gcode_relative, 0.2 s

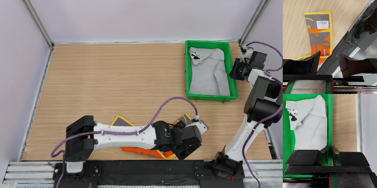R 474 -452 52, 72 4 -69, -9 -98 -15, 12. L 83 -130 108, 30 -45 -84, -84 -55 -1, 64. Camera -165 10 954, 50 2 -86, -1 -100 -2

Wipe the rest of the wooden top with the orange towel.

T1 G91 G1 X-0.2 Y-0.1 Z-0.6 A-0.1 B0.0 C-0.2 S0.0
T2 G91 G1 X0.2 Y1.3 Z-0.5 A0.4 B0.0 C0.1 S63.9
